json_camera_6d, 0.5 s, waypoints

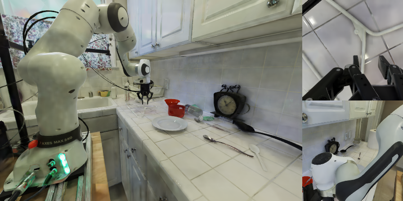R -50 20 1030, -1 97 23, 100 2 -4, 33. Camera 319, 1 -97 -23
{"arm": {"position": [-0.050, 0.020, 1.030], "rotation": [0.044, -0.226, 0.973, 0.999, 0.015, -0.042], "gripper": 0.033}}

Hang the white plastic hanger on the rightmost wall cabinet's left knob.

{"arm": {"position": [-0.052, 0.064, 1.042], "rotation": [0.042, -0.231, 0.972, 0.999, 0.012, -0.040], "gripper": 0.034}}
